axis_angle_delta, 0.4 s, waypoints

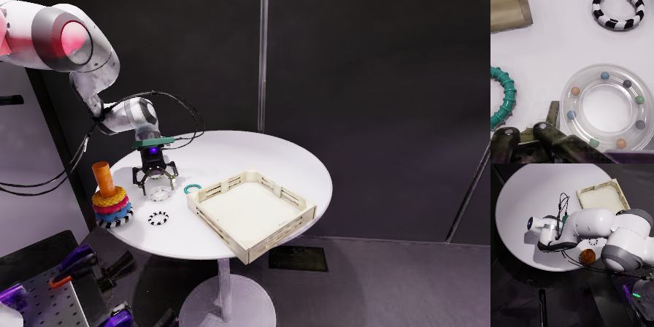R 467 247 12, -24 -63 -74, -94 35 2, 88. Camera 180 -485 528, 61 63 -48, 72 -69 0

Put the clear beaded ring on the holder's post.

position: 0.0 -0.7 -0.5; rotation: 0.19 -0.97 -0.13 1.3
